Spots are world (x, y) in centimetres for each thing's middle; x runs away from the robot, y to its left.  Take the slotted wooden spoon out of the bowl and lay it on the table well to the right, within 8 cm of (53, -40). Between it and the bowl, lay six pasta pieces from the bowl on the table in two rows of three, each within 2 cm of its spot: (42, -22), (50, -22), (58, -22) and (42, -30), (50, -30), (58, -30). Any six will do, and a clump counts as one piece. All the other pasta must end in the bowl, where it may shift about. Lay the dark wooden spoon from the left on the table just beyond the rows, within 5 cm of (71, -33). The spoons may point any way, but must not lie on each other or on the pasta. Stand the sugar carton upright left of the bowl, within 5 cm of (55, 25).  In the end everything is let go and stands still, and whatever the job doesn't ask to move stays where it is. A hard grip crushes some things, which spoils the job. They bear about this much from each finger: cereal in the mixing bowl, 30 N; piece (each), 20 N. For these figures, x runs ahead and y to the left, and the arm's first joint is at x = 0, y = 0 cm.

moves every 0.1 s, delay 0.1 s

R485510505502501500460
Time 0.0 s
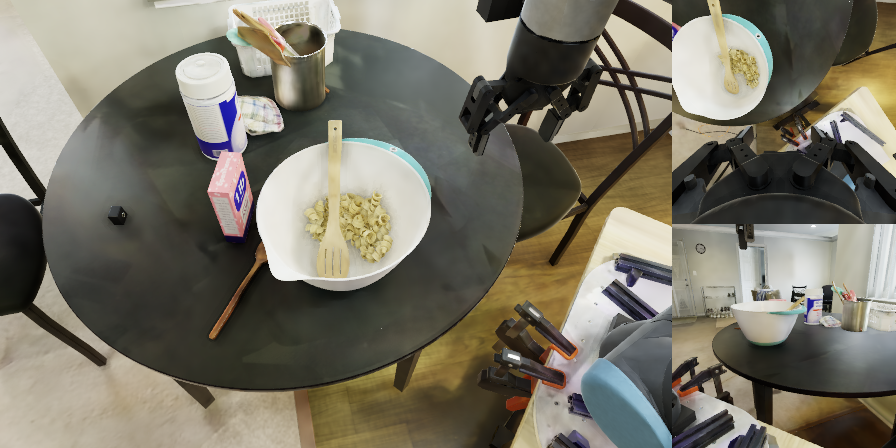C555 R551599349502600500597498523085

R471520510503502500460
R451534517509504500461
R442541520513506500476
R434545521521510501491
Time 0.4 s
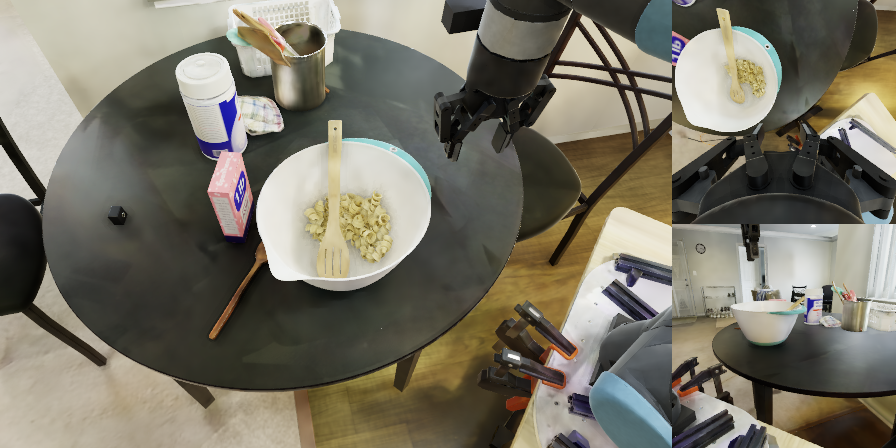C555 R539606354502600507598497519050

R434544521526513503500
R436546521527513504500
R438548522525512504500
R443552524518508503500
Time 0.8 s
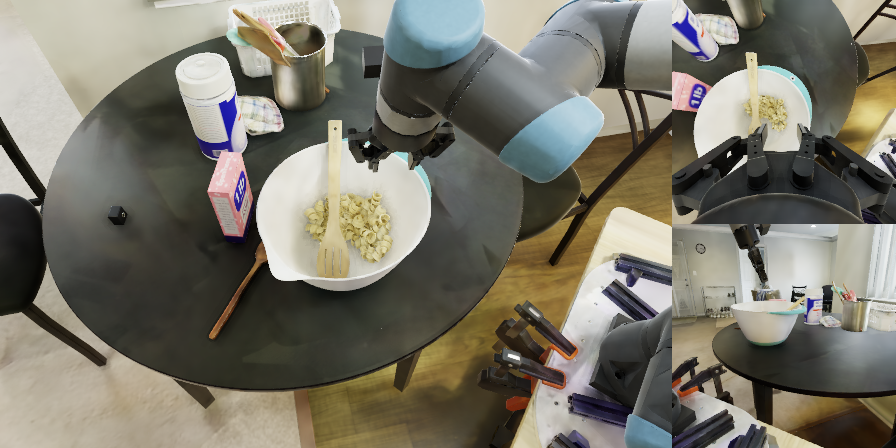C555 R515621362501593538600498504045

R446555526513506502500
R462551525506502501500
R475546523
R491527513
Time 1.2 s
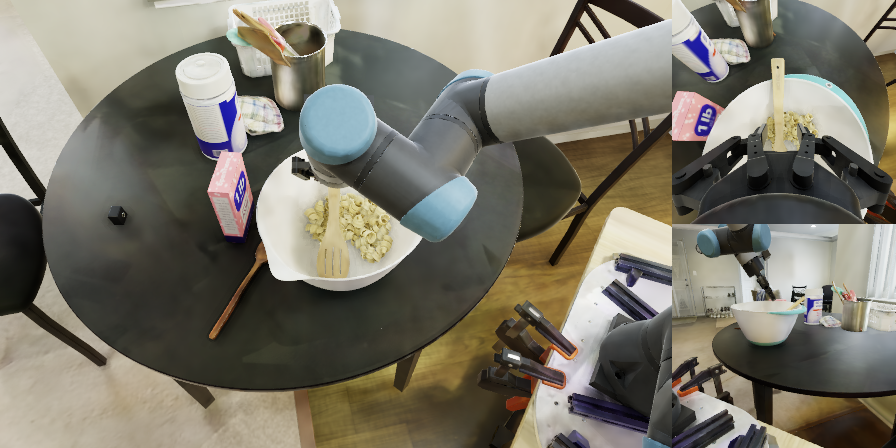C555 R497639372501586552600501497045

R496513506
R501502500
hold
hold
R501502499
R501502499
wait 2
R501515509501501499500
R501528518
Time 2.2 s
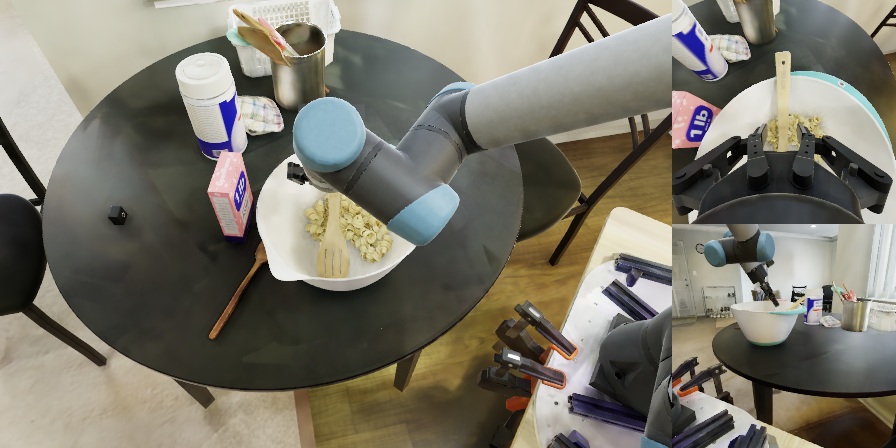C555 R495644375501586552600500497045

R501534522
R501530518
R501517510
R501508504
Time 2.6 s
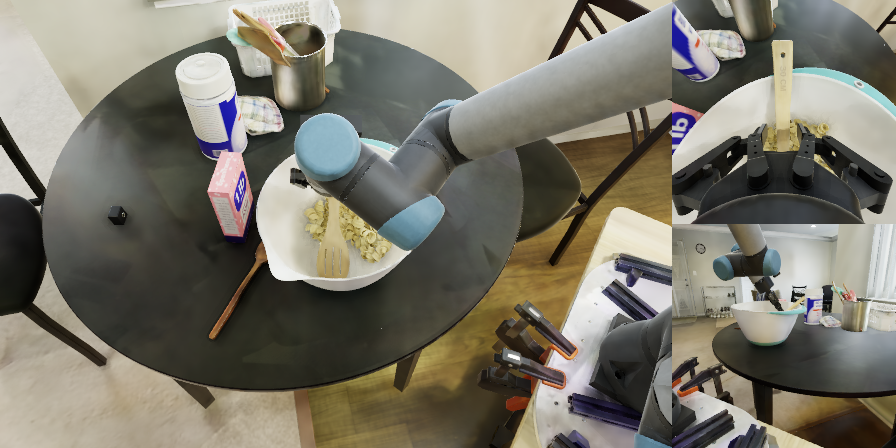C555 R496654381502585552600500496045

hold
hold
R501500501500501500460
R501500501500501500460
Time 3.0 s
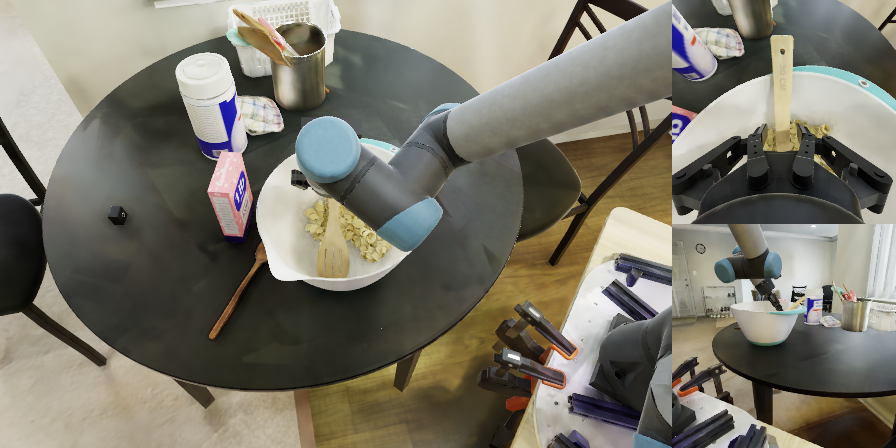C555 R496655382502585552600500496045

R500500501500500500460
R499500500500500500471
R500500500500500500480
R500500500500500500480
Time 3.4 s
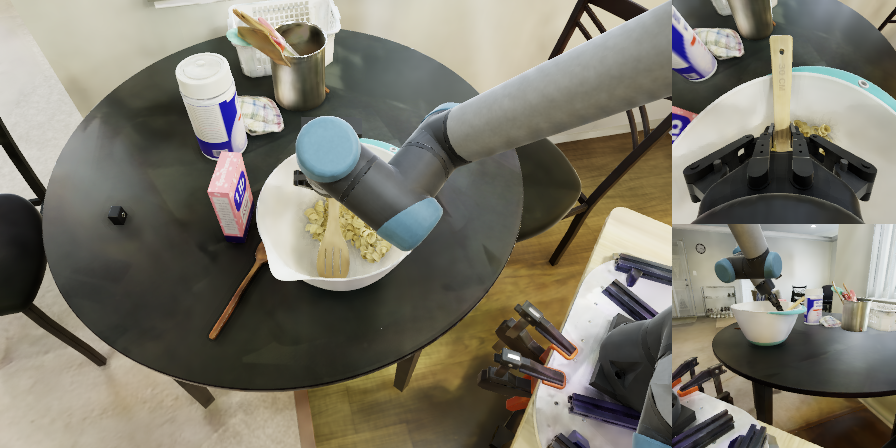C555 R496655382503585552600500496020

R500500500500500500480
hold
hold
hold
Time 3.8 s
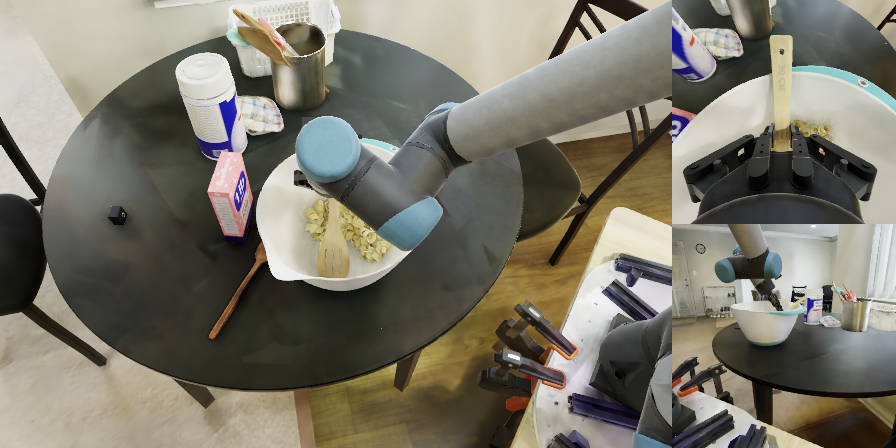C555 R496655382503585552600500495020

hold
R500486500499500501490
R499472500497500501490
R499454500489500501490
R499446499482500501490
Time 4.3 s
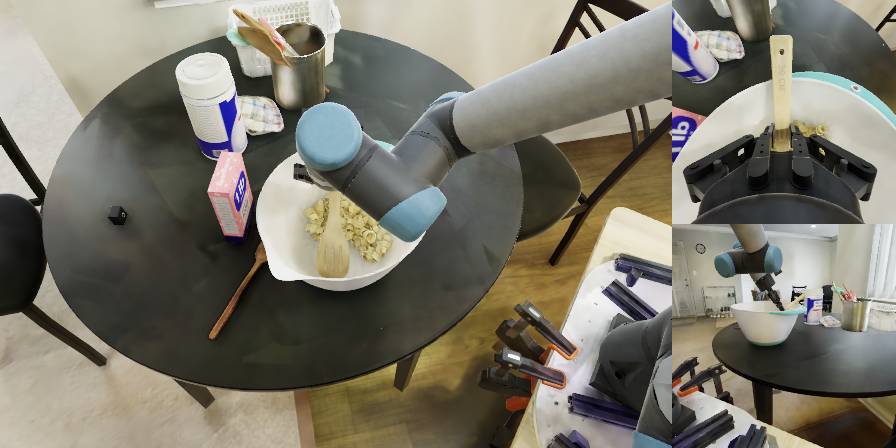C555 R496650381503587549600500495020

R500445499478500501490
R499450499480500501490
R499470501488500501490
R499484501495500501490
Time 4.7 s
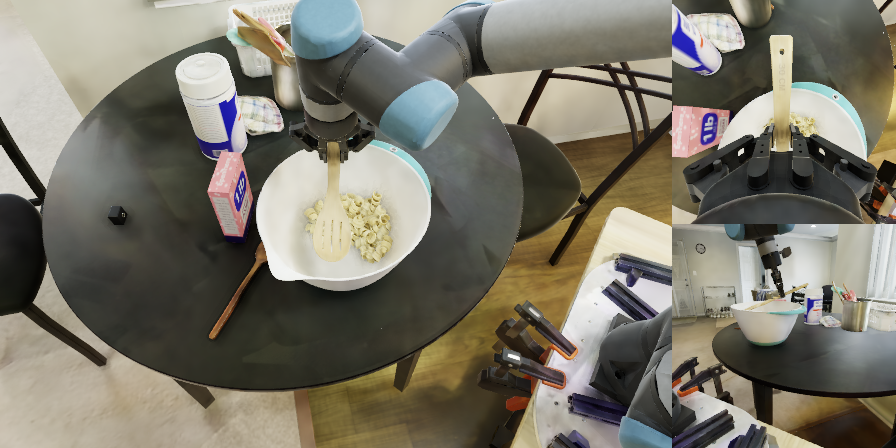C555 R496633381502596526600499496020

R500497501
R500496501
R500497501
R500497501
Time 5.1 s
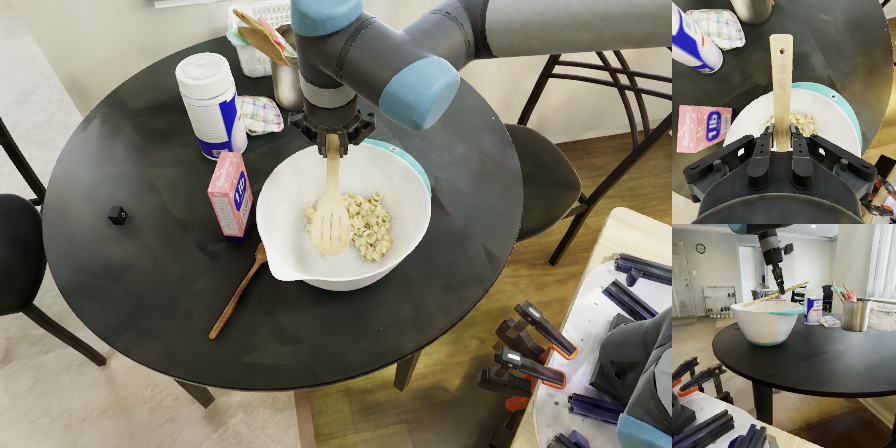C555 R496632381502597524600499496020

R500498501
hold
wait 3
R505493507
R510486515500499500490
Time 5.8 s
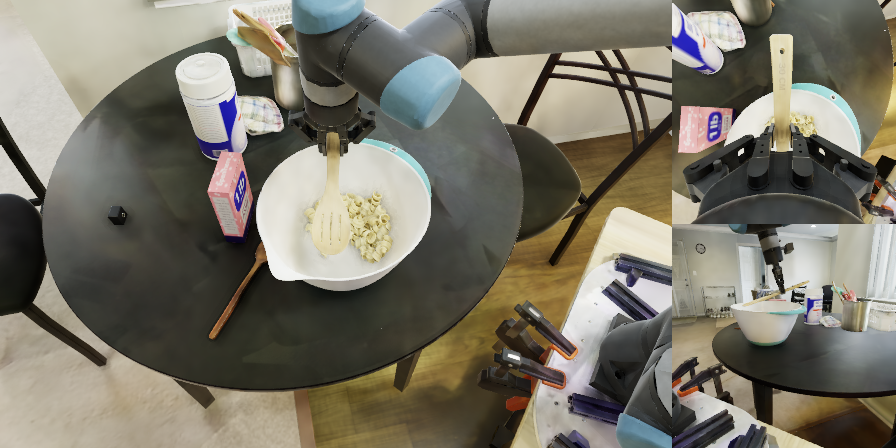C555 R496631381501597524600500496020

R524485533499496499490
R533489547498494498490
R543494559496490497490
R544496561494487496490
